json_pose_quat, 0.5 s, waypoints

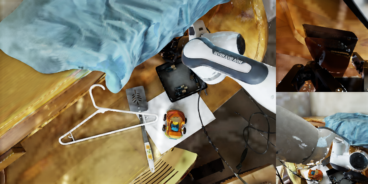R 748 -63 74, 52 49 -70, -72 69 -6, 55. Camera 401 183 968, 21 -8 -97, -36 -93 0
{"arm": {"position": [0.748, -0.063, 0.074], "rotation": [0.364, -0.374, 0.844, 0.128], "gripper": 0.055}}

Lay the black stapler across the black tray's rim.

{"arm": {"position": [0.674, -0.081, 0.105], "rotation": [0.346, -0.235, 0.903, 0.098], "gripper": 0.017}}
